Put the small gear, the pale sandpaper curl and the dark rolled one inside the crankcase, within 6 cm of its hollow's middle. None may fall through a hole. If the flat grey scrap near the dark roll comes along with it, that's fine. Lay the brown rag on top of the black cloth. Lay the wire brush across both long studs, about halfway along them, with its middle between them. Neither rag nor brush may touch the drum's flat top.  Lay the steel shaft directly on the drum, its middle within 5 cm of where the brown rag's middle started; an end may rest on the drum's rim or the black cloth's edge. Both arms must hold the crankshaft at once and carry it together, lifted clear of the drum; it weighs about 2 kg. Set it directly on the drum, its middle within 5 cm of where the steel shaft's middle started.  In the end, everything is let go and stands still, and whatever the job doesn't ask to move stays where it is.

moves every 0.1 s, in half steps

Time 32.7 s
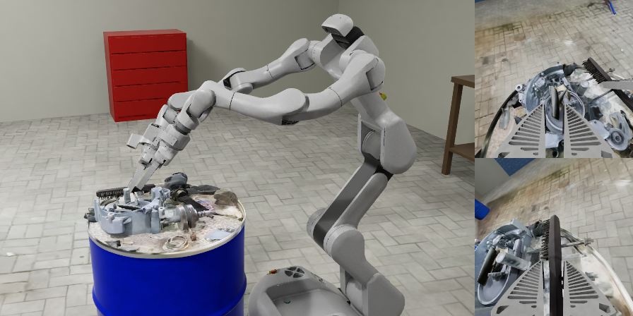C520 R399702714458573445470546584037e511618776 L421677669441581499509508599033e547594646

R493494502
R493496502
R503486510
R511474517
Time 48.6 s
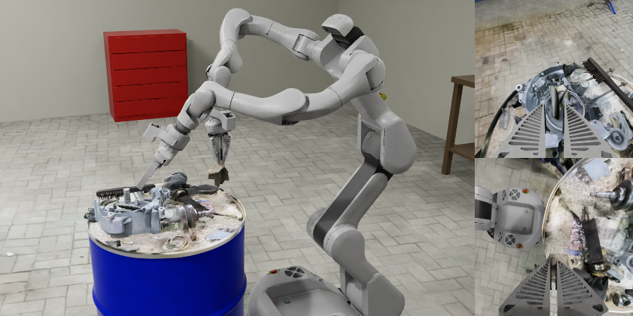C520 R487676725501600501412501453009e503560796 L421677669441581499509508599033e547594646

R439478529497498501500
R434476530
R432476531499498502500
R455484520
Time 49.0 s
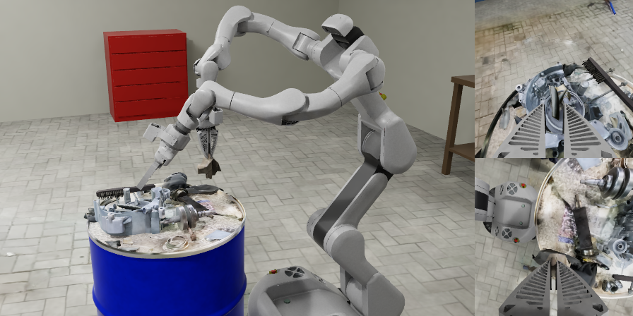C520 R475672731500600501413501451009e505558801 L421677669441581499509508599033e547594646

R455484520498498499500
R443484529
R430480535499498502500
R456488523
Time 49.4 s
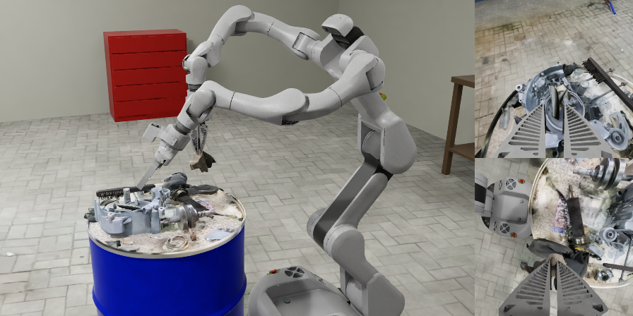C520 R465669736500600501414500450009e506558804 L421677669441581499509508599033e547594646

R456492523
R443494531
R432496537500500500500
R435502539
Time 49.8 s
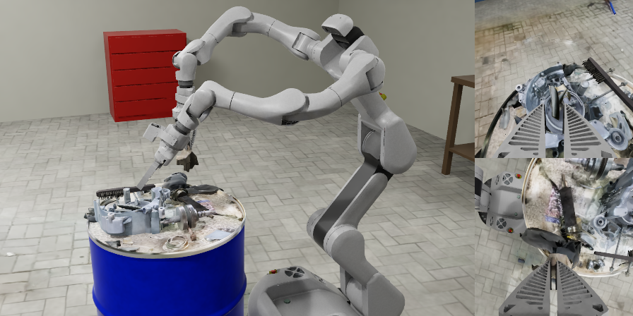C520 R454667742499600501414500449009e506560805 L421677669441581499509508599033e547594646

R435508539
R438510538
R443522535
R446534534
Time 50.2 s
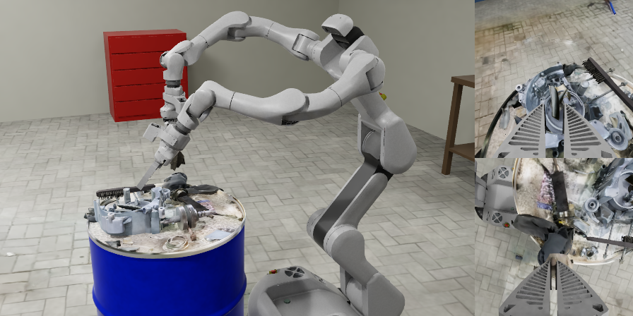C520 R443668749499600500414500449009e505564804 L421677669441581499509508599033e547594646

R467528520
R499534497e495504485
R516544480e495498483
R530540462
